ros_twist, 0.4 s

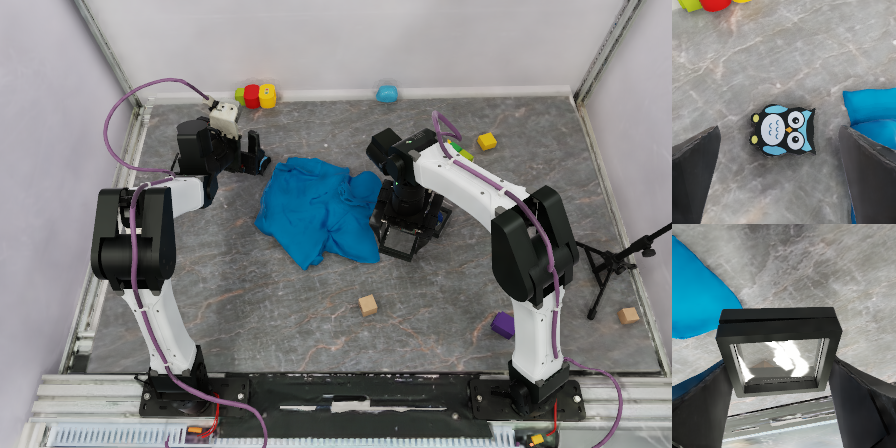R 291 -85 84, 3 -4 -100, -35 -94 3, 69. L 526 255 90, 86 -31 -39, -34 -94 0, 85. Camera -167 9 953, 49 3 -87, 1 -100 -3

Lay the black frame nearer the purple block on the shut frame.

right_twist: {linear: {x: 0.121, y: -0.104, z: -0.044}, angular: {x: -0.02, y: 0.00, z: -0.33}}
right_gripper: {position: 0.051}
left_twist: {linear: {x: 0.000, y: 0.000, z: 0.000}, angular: {x: 0.00, y: 0.00, z: 0.00}}
left_gripper: {position: 0.085}
